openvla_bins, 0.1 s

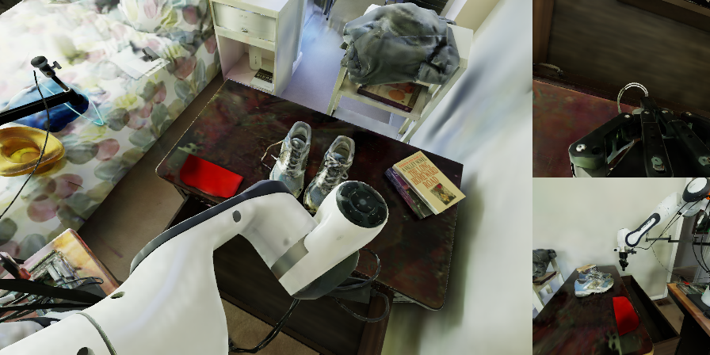R 119 195 622, 0 47 88, -99 -15 7, 2. Camera 709, 1 -46 -89

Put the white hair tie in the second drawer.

128 128 128 128 128 128 0
